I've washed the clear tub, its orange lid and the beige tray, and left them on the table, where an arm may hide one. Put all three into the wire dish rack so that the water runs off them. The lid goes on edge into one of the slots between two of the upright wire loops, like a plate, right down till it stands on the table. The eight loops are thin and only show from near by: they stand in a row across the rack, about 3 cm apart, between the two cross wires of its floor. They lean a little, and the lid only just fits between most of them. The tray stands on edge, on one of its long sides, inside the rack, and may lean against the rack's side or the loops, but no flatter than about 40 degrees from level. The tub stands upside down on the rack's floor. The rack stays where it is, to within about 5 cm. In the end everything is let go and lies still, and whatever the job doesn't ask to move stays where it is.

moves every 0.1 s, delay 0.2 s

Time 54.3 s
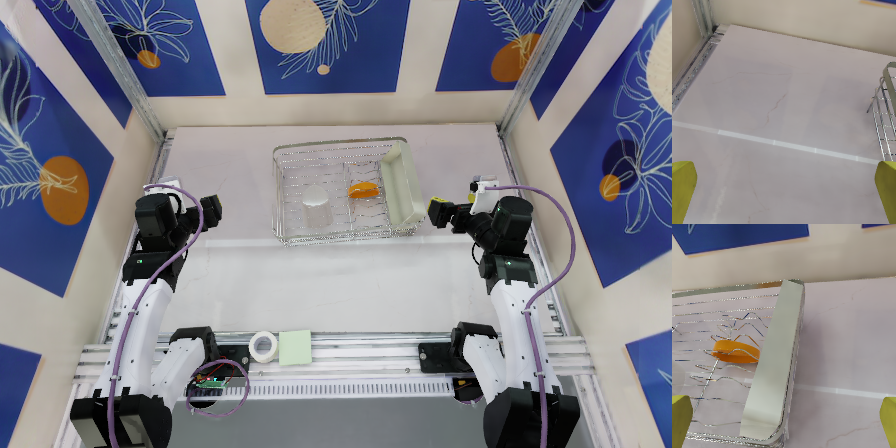C560 R561683376470535588595521524092 L410683372490548587598488517093

hold
hold
hold
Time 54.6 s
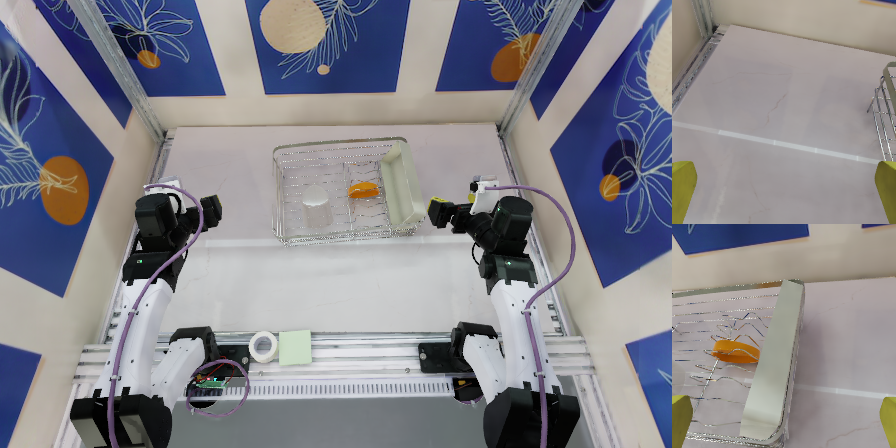C560 R561683376470535588595521524092 L410683372490548587598489517093

done
